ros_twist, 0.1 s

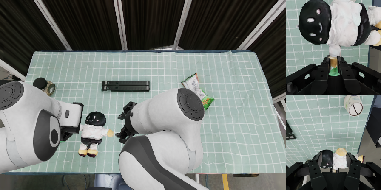R 348 65 263, 2 54 -84, -100 5 1, 52. L 353 252 214, 0 -1 -100, -100 1 0, 13. Camera 239 -25 839, 37 2 -93, 3 -100 -1

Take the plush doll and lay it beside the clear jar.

right_twist: {linear: {x: -0.002, y: 0.004, z: 0.007}, angular: {x: -0.02, y: -0.02, z: -0.01}}
right_gripper: {position: 0.052}
left_twist: {linear: {x: 0.001, y: -0.006, z: 0.000}, angular: {x: 0.00, y: 0.00, z: 0.00}}
left_gripper: {position: 0.000}
